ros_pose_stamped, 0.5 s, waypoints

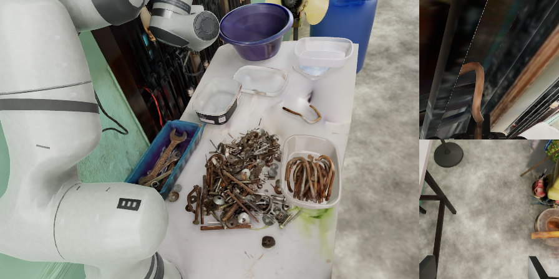R 349 -360 397, 48 -2 -88, 1 -100 3, 88. L 753 492 177, 64 56 -52, 77 -50 41, 8. Camera -109 5 702, 60 34 -72, 33 -93 -16
right_pose: {position: {x: 0.3493, y: -0.3602, z: 0.3974}, orientation: {x: 0.968, y: 0.009, z: 0.250, w: 0.012}}
right_gripper: {position: 0.0882}
left_pose: {position: {x: 0.7530, y: 0.4919, z: 0.1766}, orientation: {x: -0.716, y: -0.500, z: -0.485, w: 0.053}}
left_gripper: {position: 0.0076}

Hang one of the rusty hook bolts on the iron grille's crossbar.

left_pose: {position: {x: 0.7548, y: 0.4921, z: 0.1713}, orientation: {x: -0.718, y: -0.506, z: -0.476, w: 0.045}}
left_gripper: {position: 0.0000}
